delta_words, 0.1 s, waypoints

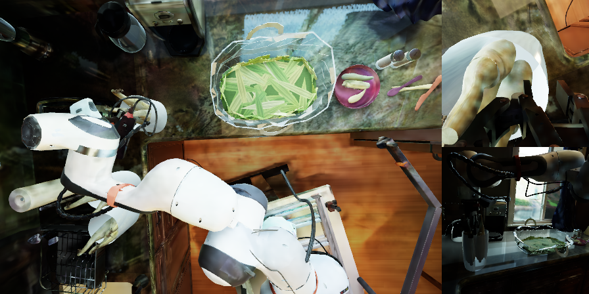R -402 687 30, 5 100 7, -39 9 -91, 32. Camera 1066, -7 100 -6, 100 7 0

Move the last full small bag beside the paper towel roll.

R left 9 down 19 cw 2 tipleft 1 open 1
